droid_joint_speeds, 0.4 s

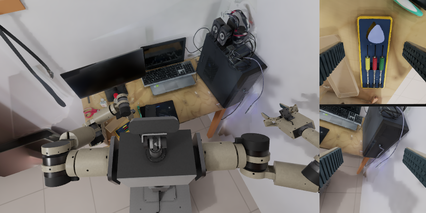R joints 130 26 -26 -118 -38 -113 -149, 174 -517 509, 79 4 -62, 31 -88 35, 76. L joints -124 -100 155 -95 -29 116 -23, 362 182 55, 0 0 -100, -80 -60 0, 76. Camera -188 -18 1236, 49 -1 -87, -5 -100 -2

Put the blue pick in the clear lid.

[0.00, 0.00, 0.00, 0.00, 0.00, 0.00, 0.00, 0.00, 0.01, -0.05, 0.02, 0.04, 0.03, -0.01, 0.03, 0.00]
